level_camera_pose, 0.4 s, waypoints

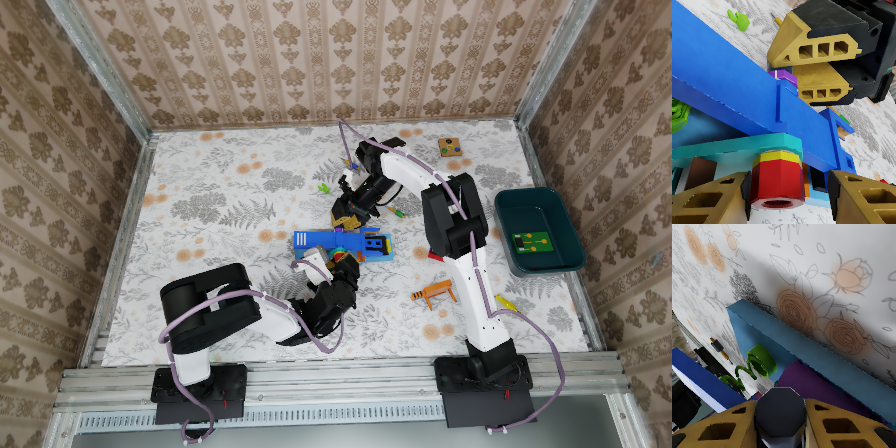R -13 874 496, -65 67 -37, 71 70 3, 21. L -10 868 396, 22 32 92, 77 -64 4, 40. Camera 939, -2 87 49, 100 2 0
R497719374435567463571570503021 L497717349522532592577436504040

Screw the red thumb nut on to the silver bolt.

R497718374435567463571570503018 L498717349529527592563423503039
